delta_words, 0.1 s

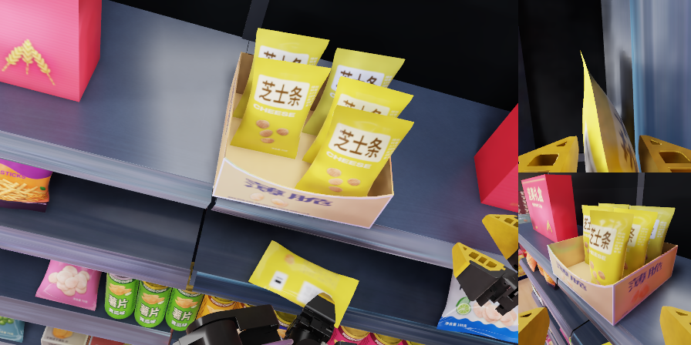R 424 556 403, -67 1 74, 74 1 67, 69. L 353 964 491, 43 7 90, -5 100 -5, 35. Camera 984, 18 76 62, 97 -24 0

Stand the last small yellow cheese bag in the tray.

R right 0 tipaway 0 open 1 L up 9 tipright 1 close 5
